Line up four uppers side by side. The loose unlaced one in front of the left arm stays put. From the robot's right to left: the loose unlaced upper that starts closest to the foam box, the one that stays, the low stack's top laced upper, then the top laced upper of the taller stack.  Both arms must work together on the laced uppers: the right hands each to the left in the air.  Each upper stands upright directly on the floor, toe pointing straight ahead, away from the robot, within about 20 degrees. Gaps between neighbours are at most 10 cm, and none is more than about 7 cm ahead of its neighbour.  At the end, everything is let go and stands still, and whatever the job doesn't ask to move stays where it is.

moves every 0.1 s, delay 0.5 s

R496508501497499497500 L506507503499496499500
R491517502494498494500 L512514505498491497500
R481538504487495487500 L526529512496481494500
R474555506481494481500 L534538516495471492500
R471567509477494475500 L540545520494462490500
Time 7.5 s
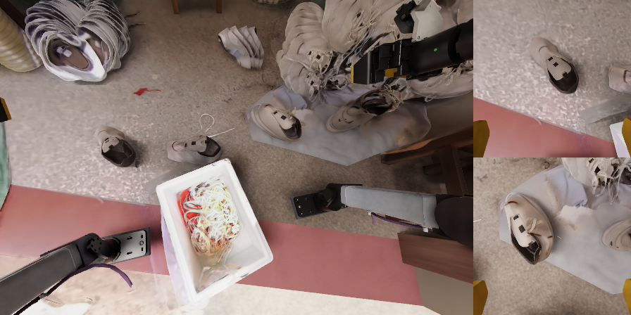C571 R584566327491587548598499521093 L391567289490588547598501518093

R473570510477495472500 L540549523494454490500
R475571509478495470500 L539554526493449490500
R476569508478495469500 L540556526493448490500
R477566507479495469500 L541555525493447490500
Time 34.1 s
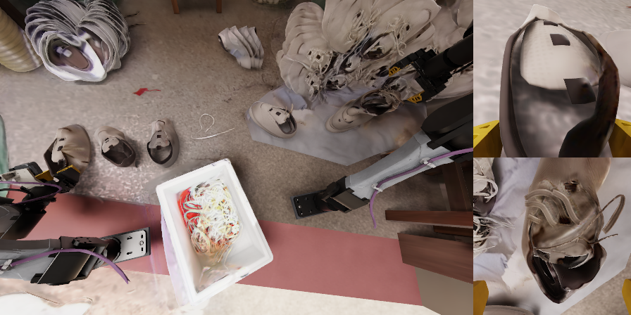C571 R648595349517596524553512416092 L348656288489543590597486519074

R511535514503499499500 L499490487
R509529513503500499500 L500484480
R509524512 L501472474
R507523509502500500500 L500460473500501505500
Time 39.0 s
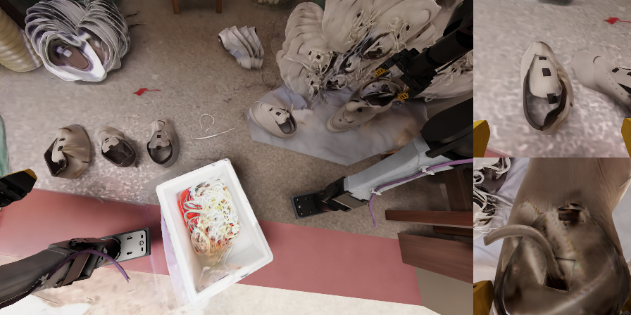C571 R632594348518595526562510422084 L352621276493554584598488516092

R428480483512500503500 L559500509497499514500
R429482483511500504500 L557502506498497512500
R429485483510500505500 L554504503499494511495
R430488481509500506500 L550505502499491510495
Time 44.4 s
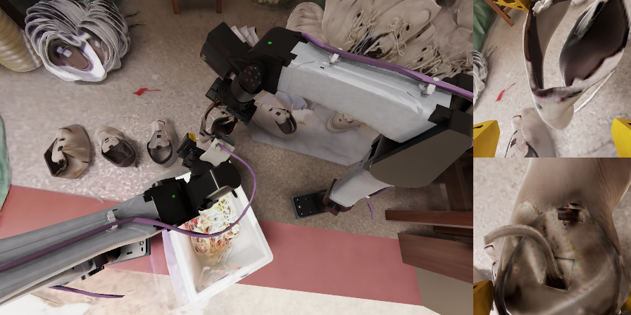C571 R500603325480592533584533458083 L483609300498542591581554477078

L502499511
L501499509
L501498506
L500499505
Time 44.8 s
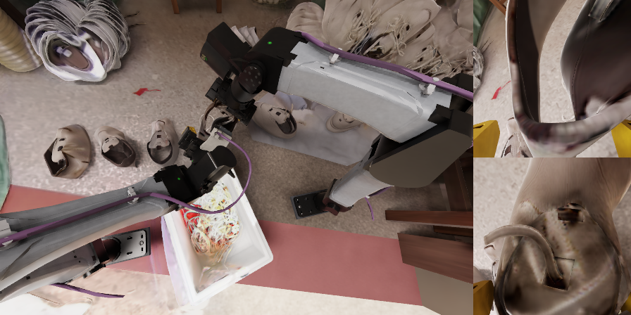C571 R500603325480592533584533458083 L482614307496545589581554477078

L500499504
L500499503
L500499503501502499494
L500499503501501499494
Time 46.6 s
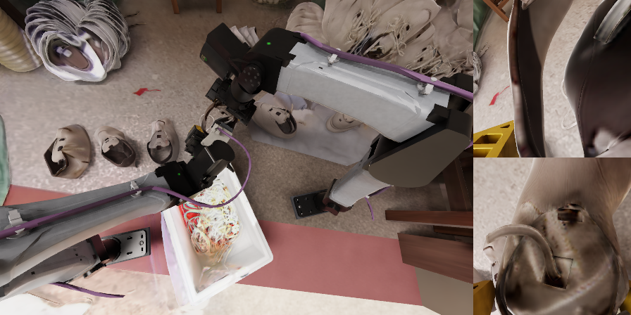C571 R500604325481592533585533458082 L483614310498544590581553476044

hold
hold
R500500500500500500514
R500500500500500500513
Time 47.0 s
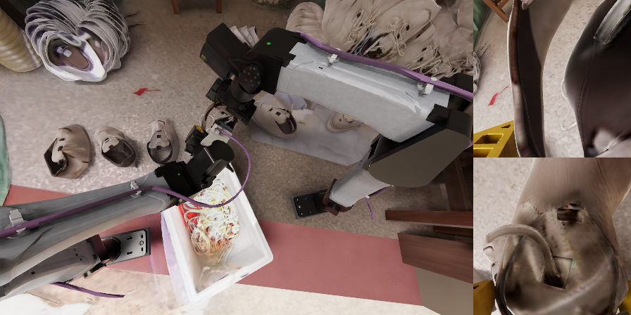C571 R500604325481592533585533458081 L483614310499543590581553476044

R500500500500500500509
L501495501
L502494501
L502494501
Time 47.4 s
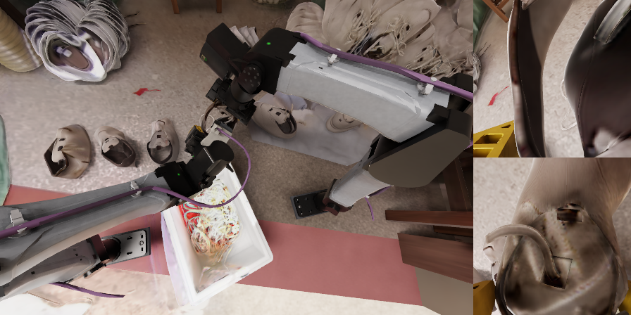C571 R500604325481592533585533458082 L483615310499543590582552476044

R502497497 L501495502
R503493496 L501496502
R506485493 L500498503
R510476490 L500501504
R521469489501501499500 L494502504
R533464487503501499500 L487503504501498499500
R552463488507503498500 L467501502501495498500
R569467490509504497500 L452495500502493496500
R576476494509504494500 L436487498503491494500
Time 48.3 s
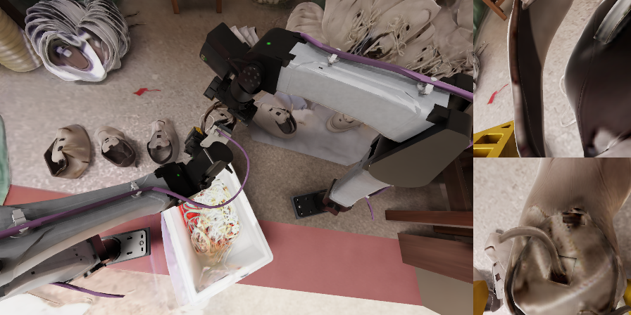C571 R500603325481592533584533458092 L482616310499545589581553475044

R576481499510504493500 L429482498504490493500
R559487500508502493500 L427483498504490493500
R545490498506500494500 L427486497504491494500
R526493499504499496500 L428490496503492495500
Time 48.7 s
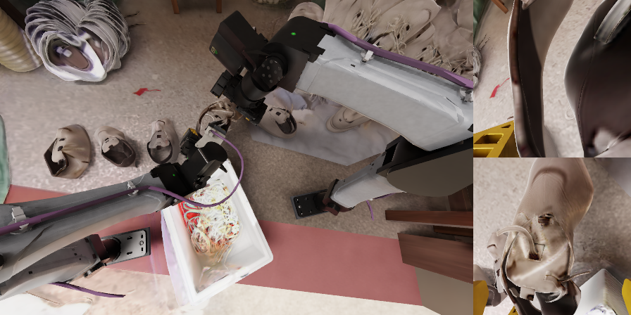C571 R507596322481591536584534458092 L475619309495547588581554476044

R517496498503499497500 L429491495502493495500
R511496498502499498500 L430492494502494495500
R510495499 L432495493501495496500
R509493499 L433501490499496497500
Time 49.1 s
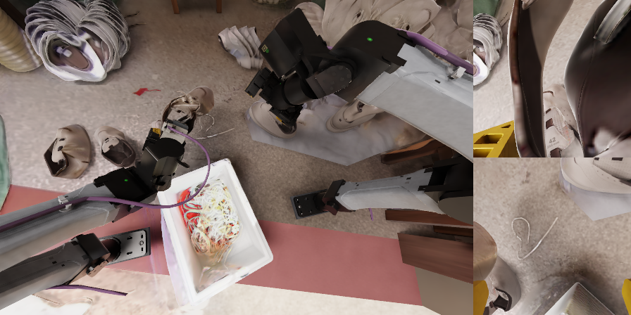C571 R527591321487589544583534456092 L450614307485546588586550489044

R509493499 L435505489498498498500
R507494499 L437507488498499497500
R505497499 L438508488498500497500
R503501499 L441509489499501497500
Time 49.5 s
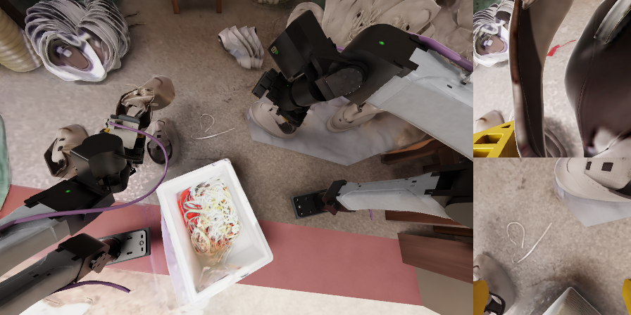C571 R531591321489588545584533457092 L422610305474544586590544505044

R502503499 L442508489500502497500
R501502499 L442510490501503497500
L441507493503503497500
L438501496506503499500
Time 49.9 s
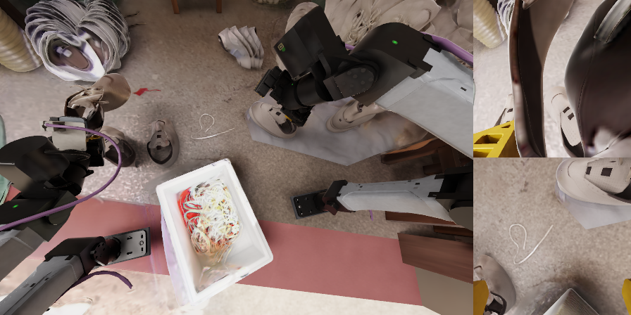C571 R532589321488587547584534458092 L397610301463545581589541518044

L434492499509502502500
L428487500510501504500
L425488498510501505500
L425492496509500505500
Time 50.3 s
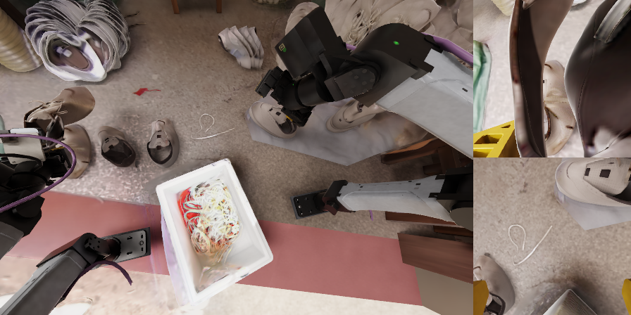C571 R533589321488587547584534458092 L370618290455553572589535529044

L426496494507500505500
L434503495506500505500
L439508496505500505500
L453519498505502505500
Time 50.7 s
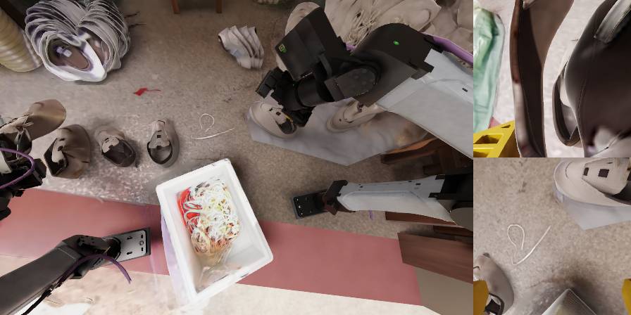C571 R533589320489588547584533458092 L348623283452557567588528539044

L463526500504502504500
L475533504504504505500
L481537507504504506500
L486538508505505507500
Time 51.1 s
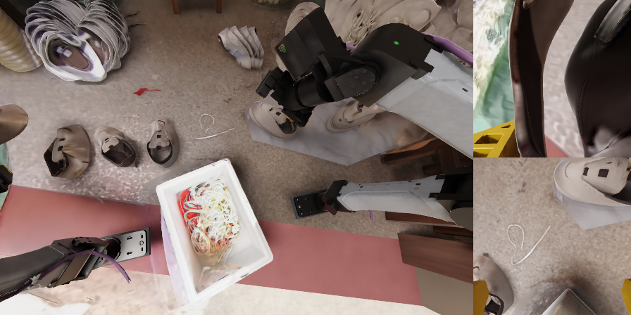C571 R533589320489588547585533458092 L325627277447556564584526547044

L487538508505505508500
L488533508505505509500
L488529509505505510500
L489521509505505510500
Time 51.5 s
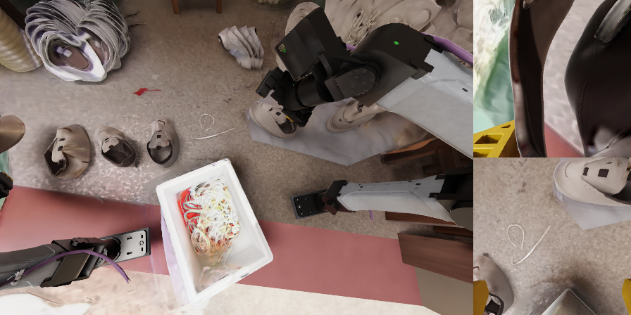C571 R533589320489588547585533458092 L316639274447558562583523550044

L490516508505504509500
L492508508505504508500
L495507506504504506500
L497505506503504504500
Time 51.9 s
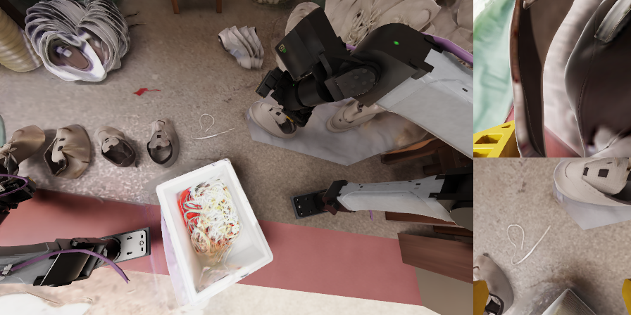C571 R533589320489588547585533458092 L316656274448559562584522550044

L498504505502504503500
L498504505502504503500
L499504505502504503500
L499504505502504502522
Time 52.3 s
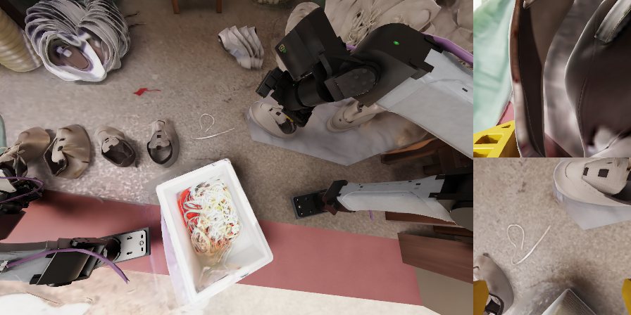C571 R533589320489588547585533458092 L314661275445555563583526550044

L499504505502504502522
L500504504502503502514
L502503502
L502502500
